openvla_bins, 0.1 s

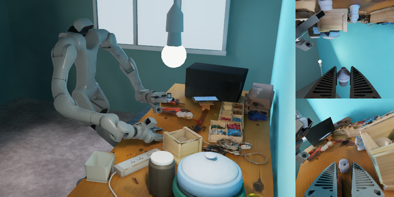R 84 195 1739, 65 12 75, 49 68 -54, 47. L 124 9 1800, 42 6 -90, 90 -16 41, 41. Camera 828, 0 -94 -34

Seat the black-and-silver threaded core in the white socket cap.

133 128 134 128 129 128 103 128 128 128 128 128 128 56
